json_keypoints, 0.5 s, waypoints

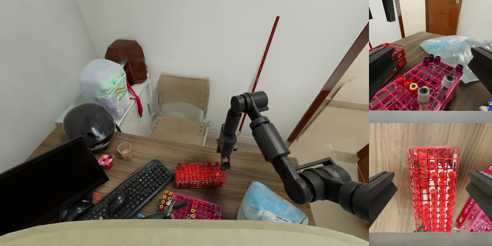R 546 -170 159, 0 0 -100, -100 -4 0, 78. L 318 -35 158, 37 -91 -17, -93 -38 0, 78. Base. Camera 120 -2 865, 68 0 -73, 0 -100 1
{"right": {"points": [546.4, -170.2, 279.0, 594.9, -168.1, 158.9, 497.4, -171.9, 159.1]}, "left": {"points": [273.2, 74.6, 178.4, 272.9, -53.3, 157.6, 363.2, -16.2, 157.6]}, "base": [0.0, 0.0, 0.000]}

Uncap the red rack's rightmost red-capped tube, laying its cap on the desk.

{"right": {"points": [546.5, -170.8, 257.4, 578.2, -169.3, 137.3, 514.2, -171.8, 137.5]}, "left": {"points": [273.3, 74.2, 178.5, 273.0, -53.6, 157.9, 363.3, -16.5, 157.7]}, "base": [0.0, 0.0, 0.001]}
